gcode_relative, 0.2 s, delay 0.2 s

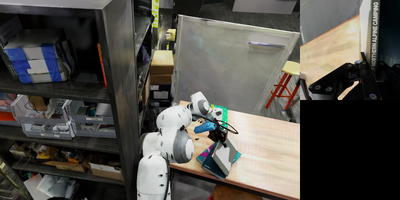R 465 -469 123, -61 -44 -66, 45 50 -74, 10. Camera -140 39 1052, 75 -9 -66, -12 -99 0

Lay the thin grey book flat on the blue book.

G91 G1 X9.5 Y11.6 Z-10.9 A0.1 B-0.1 C-0.1 S44.4
